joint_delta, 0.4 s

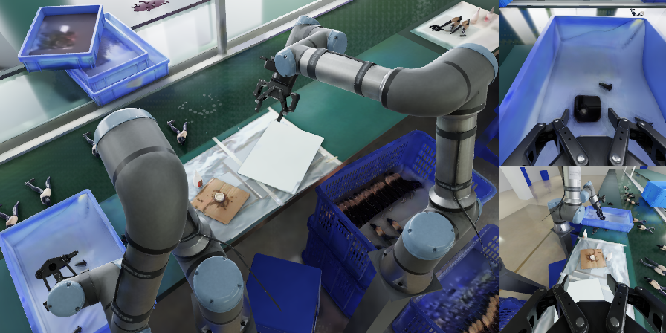R joints -64 -111 -83 -91 133 -112, 495 24 267, -47 53 -71, 74 67 0, 80. L joints 17 -100 -149 -15 56 78, 176 688 24, 52 25 -82, 45 -90 1, 82. Camera -396 299 1096, 64 -16 -76, -24 -97 0

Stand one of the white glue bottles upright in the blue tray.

R500500500500500500501 L499578517408500499499
